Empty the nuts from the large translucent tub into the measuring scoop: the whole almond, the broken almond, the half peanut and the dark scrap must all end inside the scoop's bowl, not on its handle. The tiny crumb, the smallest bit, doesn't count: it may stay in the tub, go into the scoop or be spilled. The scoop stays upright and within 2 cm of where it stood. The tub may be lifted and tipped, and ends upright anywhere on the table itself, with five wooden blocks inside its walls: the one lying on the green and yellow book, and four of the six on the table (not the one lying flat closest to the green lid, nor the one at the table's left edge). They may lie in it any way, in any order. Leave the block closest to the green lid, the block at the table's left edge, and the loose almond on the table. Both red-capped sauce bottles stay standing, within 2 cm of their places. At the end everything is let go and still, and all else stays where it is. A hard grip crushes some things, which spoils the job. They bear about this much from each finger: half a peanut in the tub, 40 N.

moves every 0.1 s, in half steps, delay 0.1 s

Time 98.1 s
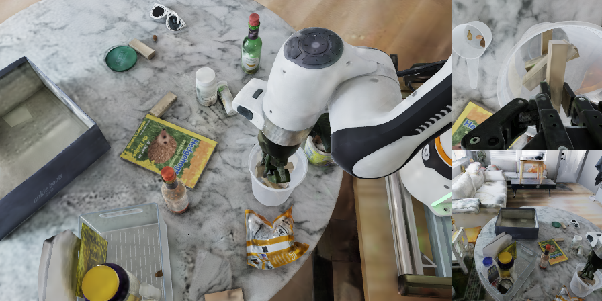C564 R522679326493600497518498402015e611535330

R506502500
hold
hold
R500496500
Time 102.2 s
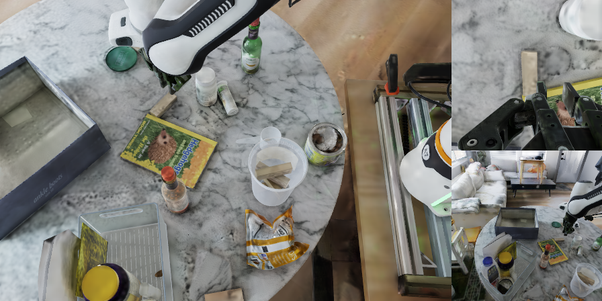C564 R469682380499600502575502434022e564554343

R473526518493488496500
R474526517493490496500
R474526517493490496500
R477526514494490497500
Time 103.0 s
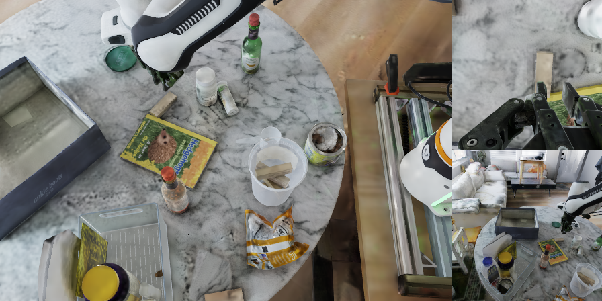C564 R465683383499600502578502438022e560557345

R493520504493494496500
R490518504494496497500
R493514504
R494508500
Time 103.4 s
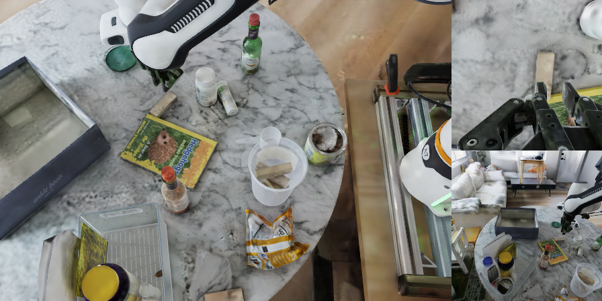C564 R464685384501600500579499439022e559559346

hold
R500496497
R501494499
R504496499
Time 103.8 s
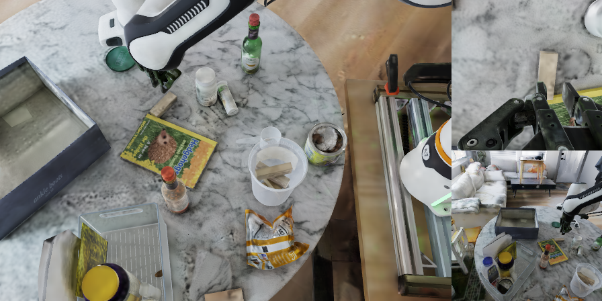C564 R463686384501600499580499440022e558560346

R504496499
R506496500
R506496500
R506496500
R506496500
R506496500
R506524500500500500520
R507546499500500500520
R506554500500500500518
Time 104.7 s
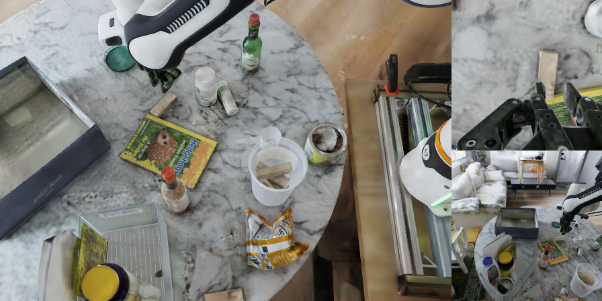C564 R464686384501600499580498440029e558560346

R499562501500500503509
R492562503
R490560504
R489544503
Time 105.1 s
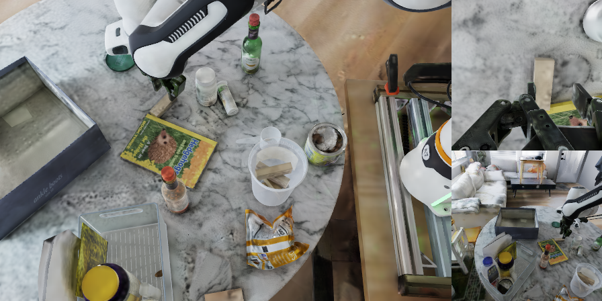C564 R465693383503600498579497439043e556562347

R487530504
R486520503
R486514503
R486512503
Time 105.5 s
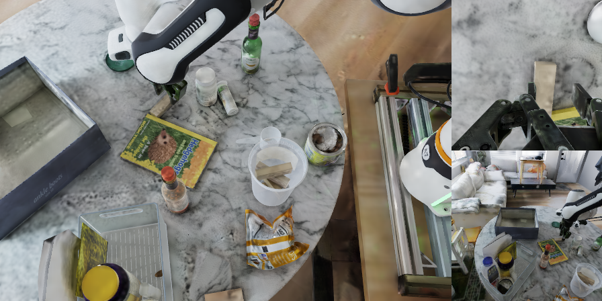C564 R466696383503600498579497439042e554564348

R487520504
R490528504
R494530503
R496530501
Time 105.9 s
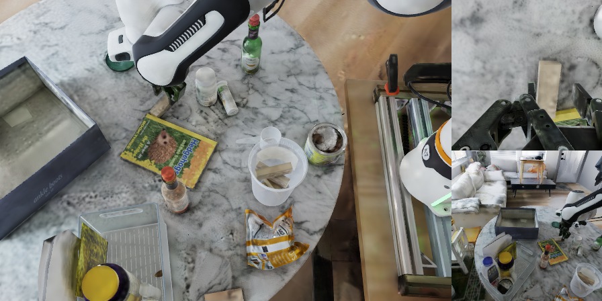C564 R465698384501600499579498439042e554565348

R494528500
R494526500
R493520501
R493514501
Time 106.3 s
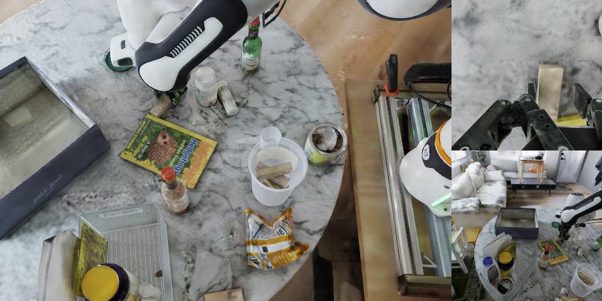C564 R465701383501600499579498439042e553566348

R492510503
R492506503
R492506503
R492506503
R493506501
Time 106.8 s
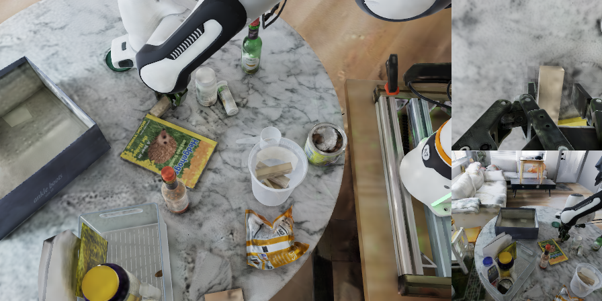C564 R465702384501600499580499439042e552567348

R494504503
R496502501
hold
hold
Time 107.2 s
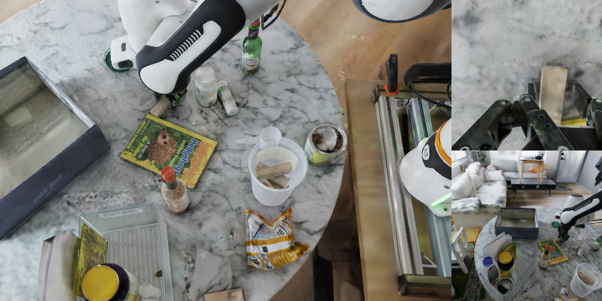C564 R464703384501600499580499440042e552567349

hold
hold
hold
R500500500500500500460
R500500500500500500460
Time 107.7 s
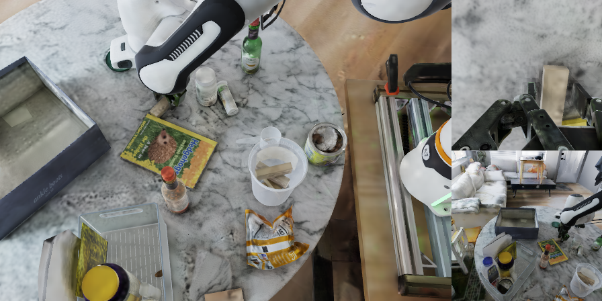C564 R464703384500600499580499440041e552567349

R500500500500500500460
R500500500500500500469
R501500499500500500475
R501500499500500500475
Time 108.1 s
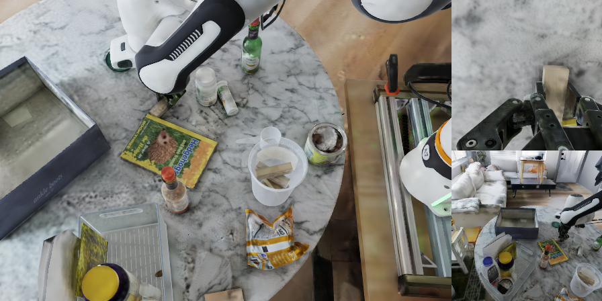C564 R464703384500600499580499440025e552567349

R501500499500500500475
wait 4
R501470499
R501440499
R520414483503500497490
R544394465504500496490
R572402448506500492490
R592416437509502489490
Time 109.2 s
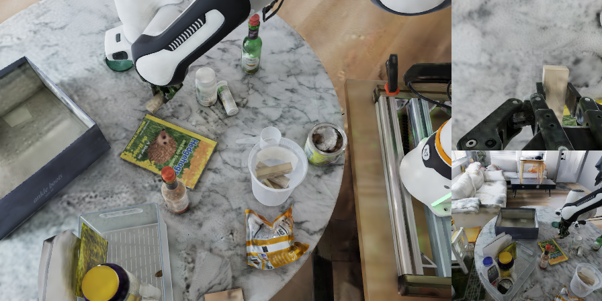C564 R463694382499600499580501440025e555563347

R605432433510504487490
R594450449509504489490
R594452452510506490490
R596450455510506490490
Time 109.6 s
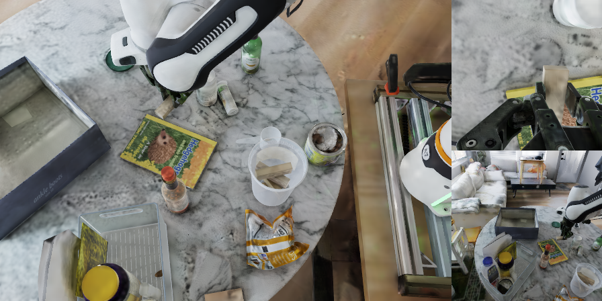C564 R471686373501600501581500441025e564554342

R601446451510506490490
R588452458509504492490
R588448455510504493490
R591448455511506492490
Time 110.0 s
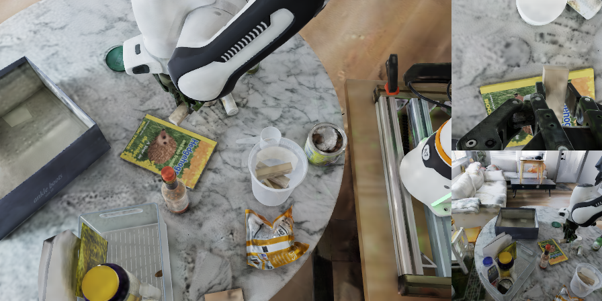C564 R480681366504600504581499441025e572548339

R596446449511506492490
R585452458510506493490
R586450456510506493490
R589448457511506492490
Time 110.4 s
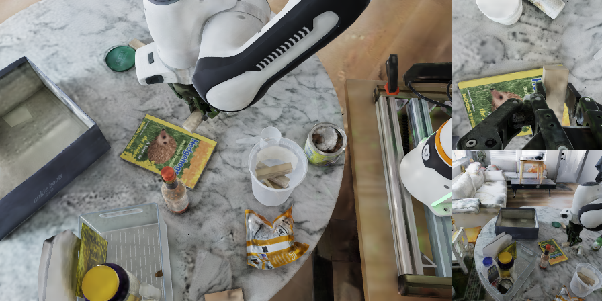C564 R489676358506600507581499441025e581543336

R595446451511506492490
R581454459510506493490
R584452456511504494490
R586454456511504494490
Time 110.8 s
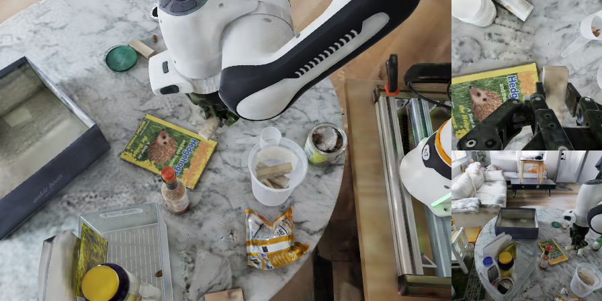C564 R498670351509599510581498441025e590539334

R592452451511506494490
R581458459510506496490
R584460459511506494490
R586462459511506494490
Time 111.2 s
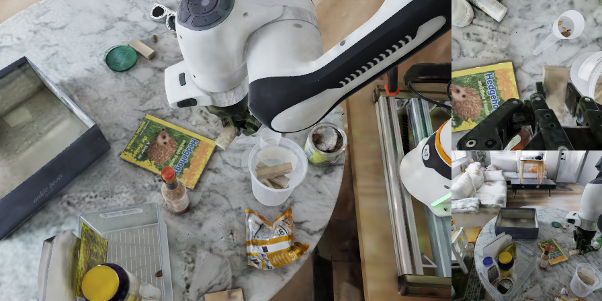C564 R506665343512599512581498441025e600537333

R586464459513504496490
R579468464513504496490
R572474471511504497490
R564480479511506497490
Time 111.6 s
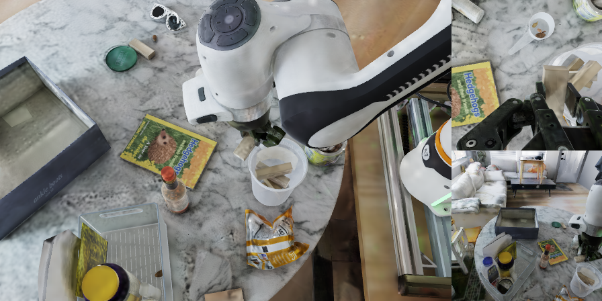C564 R515662336514598515581497441025e608535332

R555484485510506499490
R548486489510506499490
R544488493510506499490
R540488494508506497490
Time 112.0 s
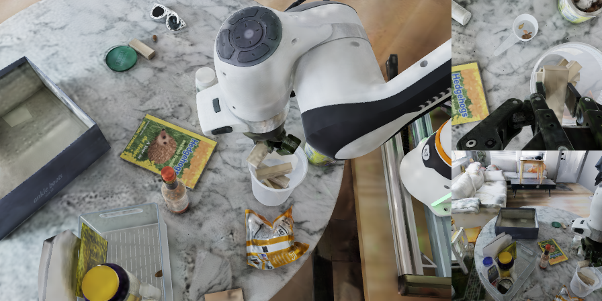C564 R520661332515598516581497441025e613535331

R538488496507506499490
R537488494507504499490
R537488494507504499490
R533488496507506499490
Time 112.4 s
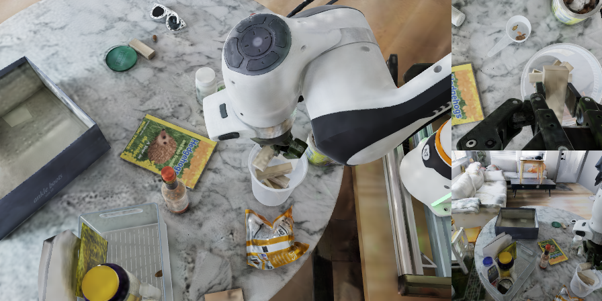C564 R523660330516597517581497441025e615535331

R527488499507506499490
R523490503506506500490
R521490504506506500490
R521490504506506500490
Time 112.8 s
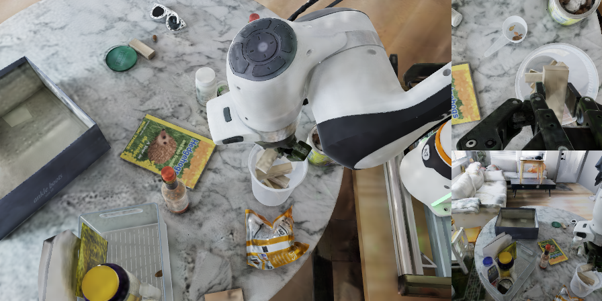C564 R524660329516597518581498441025e616535331

R520490506506506500490
R517492506506504500490
R511494506
R506496506
